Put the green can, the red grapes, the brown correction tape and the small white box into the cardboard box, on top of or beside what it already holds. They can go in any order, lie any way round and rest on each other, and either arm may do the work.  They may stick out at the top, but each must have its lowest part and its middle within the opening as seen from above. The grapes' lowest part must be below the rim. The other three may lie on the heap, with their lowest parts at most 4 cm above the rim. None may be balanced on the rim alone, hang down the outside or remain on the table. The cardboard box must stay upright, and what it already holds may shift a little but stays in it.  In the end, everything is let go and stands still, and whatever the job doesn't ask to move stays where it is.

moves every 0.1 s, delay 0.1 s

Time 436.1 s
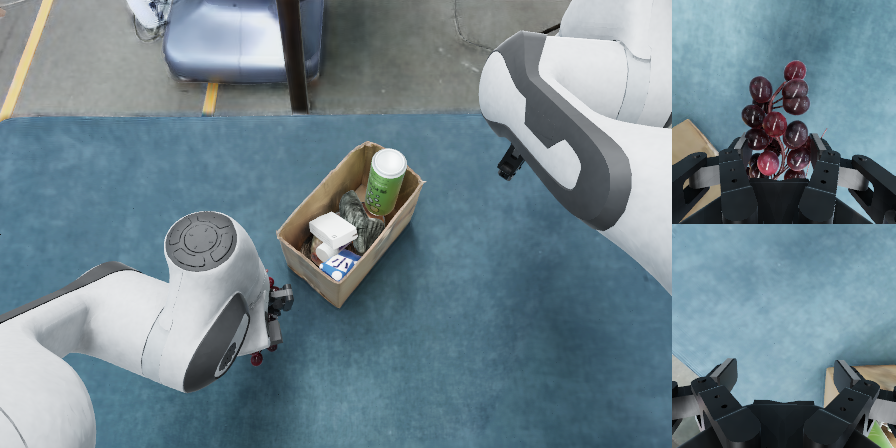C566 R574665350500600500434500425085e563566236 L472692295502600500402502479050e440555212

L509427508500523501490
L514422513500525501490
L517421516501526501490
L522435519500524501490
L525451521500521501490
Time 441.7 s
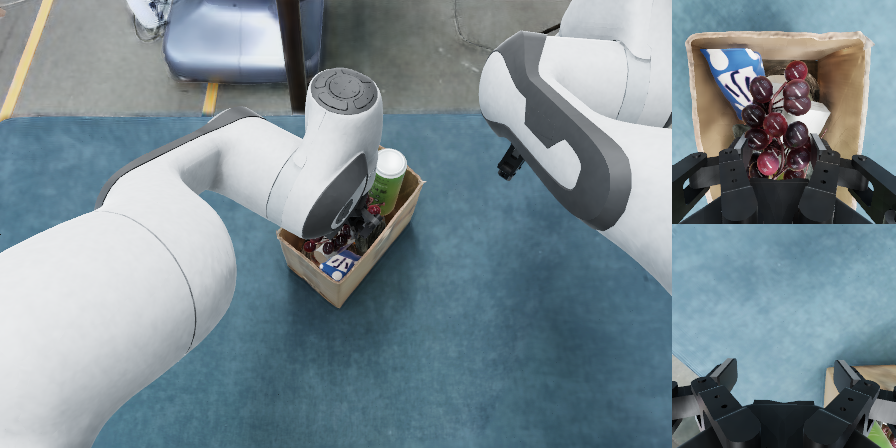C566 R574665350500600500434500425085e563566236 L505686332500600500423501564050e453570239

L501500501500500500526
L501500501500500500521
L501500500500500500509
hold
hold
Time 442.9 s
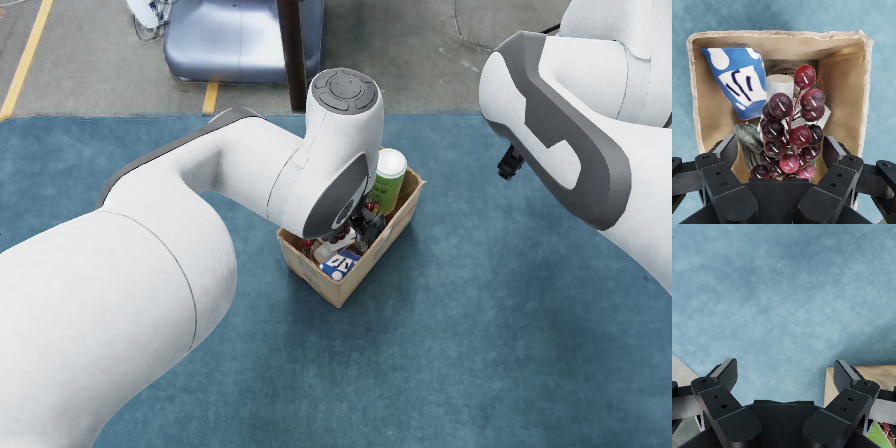C566 R574665350500600500434500425085e563566236 L506686332501600500424500564076e453570238

L497455496
L494440490
L490433480499500501509
L487432473498500500509
L486442469498500500509
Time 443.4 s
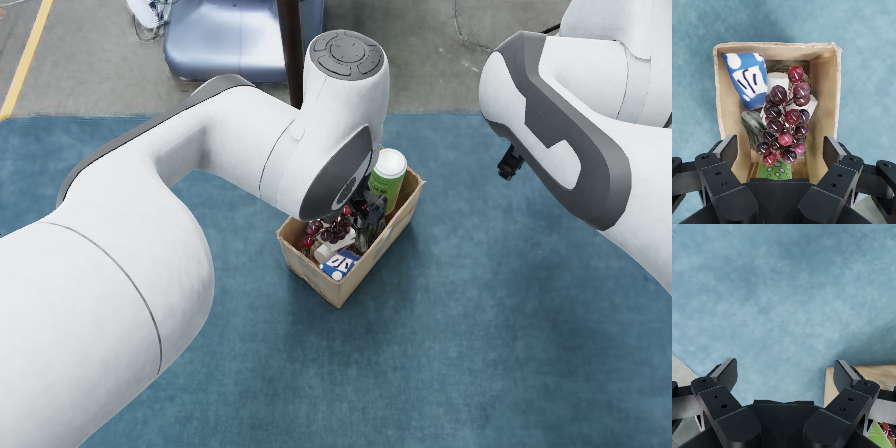C566 R574665350500600500434500425085e563566236 L505666332499600502424498564084e450565231

L485454468
L489475473497500498500
L492491479497500498500
L495502485496500498500
L496506489496500498500
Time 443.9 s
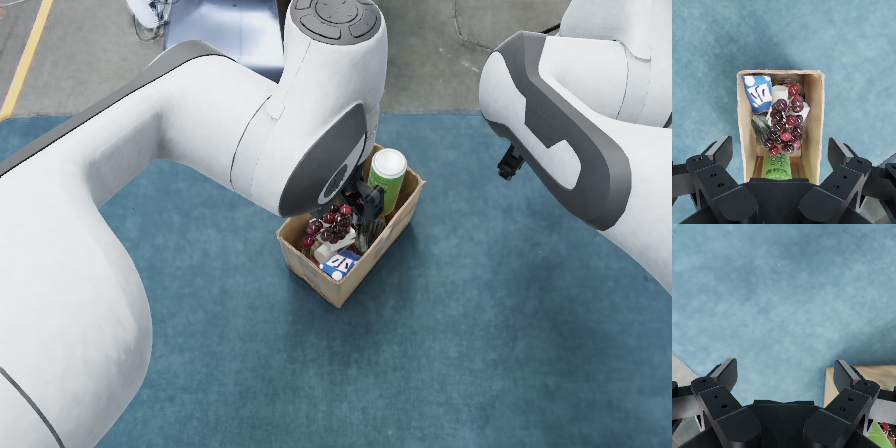C566 R574665350500600500434500425085e563566236 L502653326499600503423497564085e447560222

L497505491497500498500
L497503492497500498500
L497502494
L497500495
L498498497
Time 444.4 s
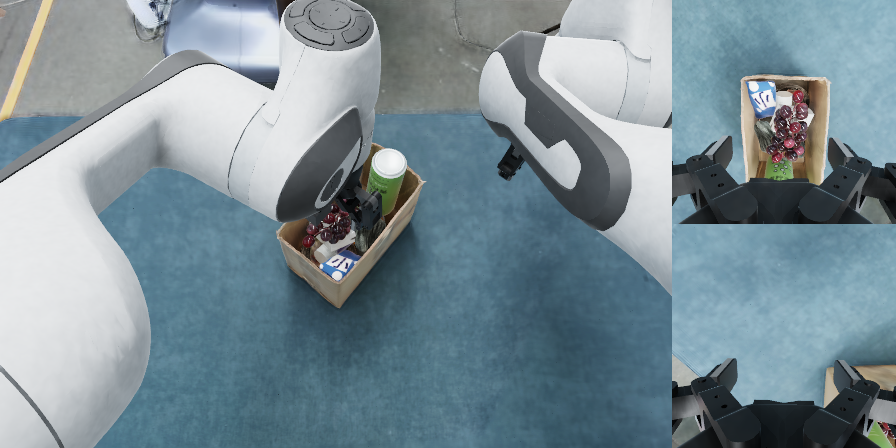C566 R574665350500600500434500425085e563566236 L501655324500600500422500563085e447559222

L499497497
L500498498
hold
hold
hold
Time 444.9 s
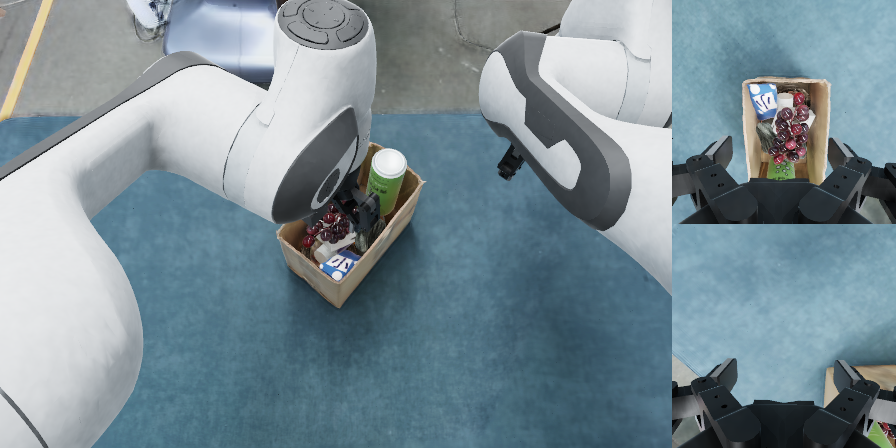C566 R574665350500600500434500425085e563566236 L501654323501600500423501564085e446559221

hold
hold
hold
hold
hold
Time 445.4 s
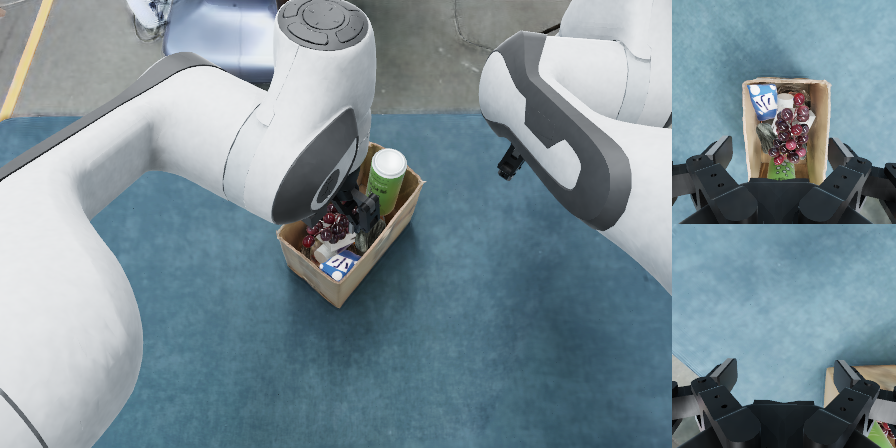C566 R574665350500600500434500425085e563566236 L501654323500600500423501564085e446559221

hold
hold
hold
hold
hold
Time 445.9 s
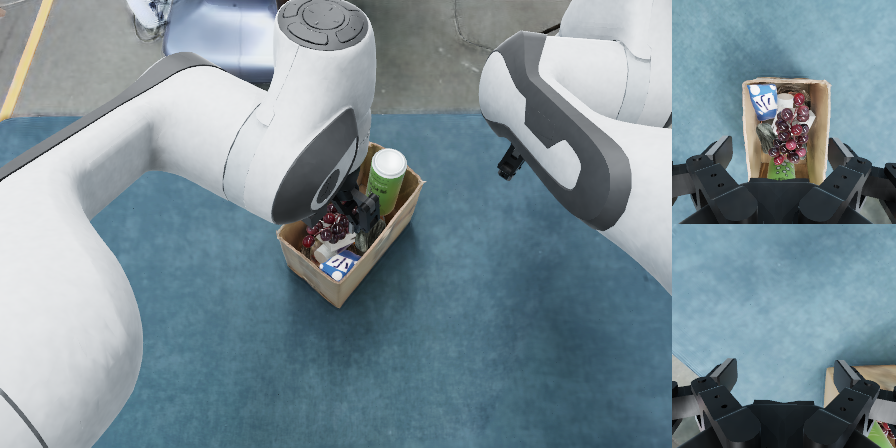C566 R574665350500600500434500425085e563566236 L501654323500600500423501564085e446559221

hold
hold
hold
hold
hold
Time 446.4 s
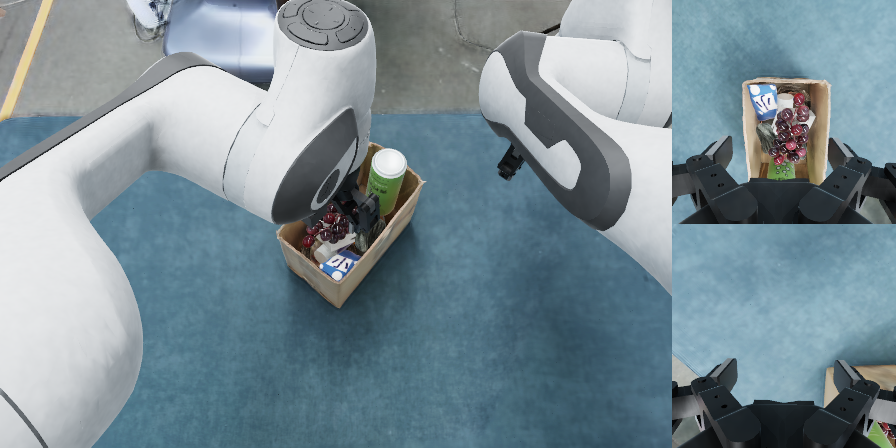C566 R574665350500600500434500425085e563566236 L501654323500600500423501564085e446559221

done
